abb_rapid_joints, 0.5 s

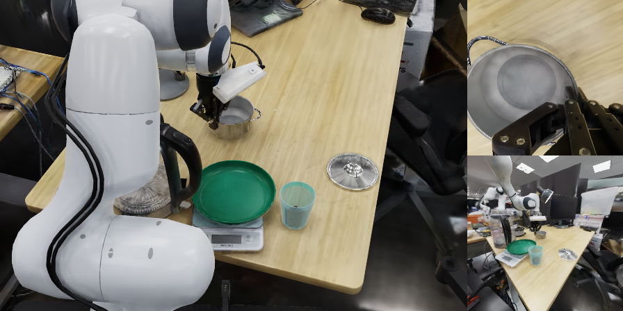R joints -3 31 -3 -111 4 142 -60, 617 -74 44, 0 -1 -100, -76 65 -1, 7. Camera -407 -173 918, 72 4 -69, 5 -100 0
MoveAbsJ [-3.3,31.0,-3.2,-111.2,3.8,142.2,-59.7], vmax, fine, tool0;
g_MoveTo 6.7;

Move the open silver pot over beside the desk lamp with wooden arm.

MoveAbsJ [-4.3,31.1,-2.5,-110.9,4.1,141.7,-60.1], vmax, fine, tool0;
g_MoveTo 39.6;
